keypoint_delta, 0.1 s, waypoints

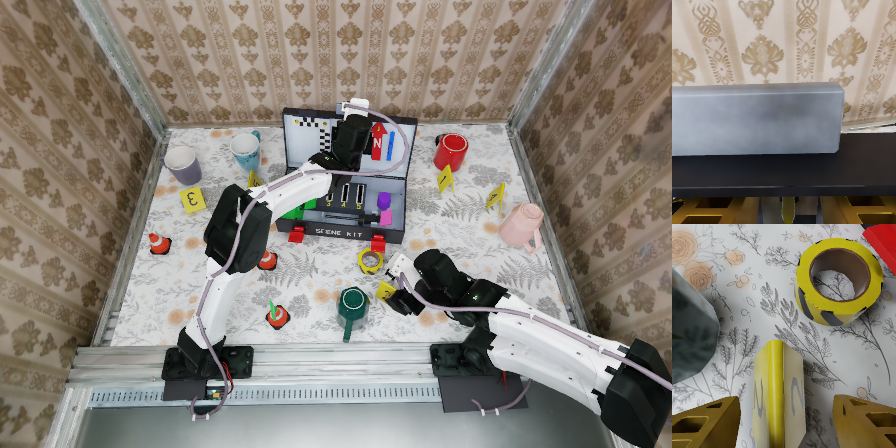R 136 838 315, -51 77 38, 59 -2 81, 45. L 42 693 700, 12 30 95, 99 1 -13, 27. Camera 901, -1 86 51, 100 1 0

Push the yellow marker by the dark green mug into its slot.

R495512501494497498499497505 L500500504491504500512506497
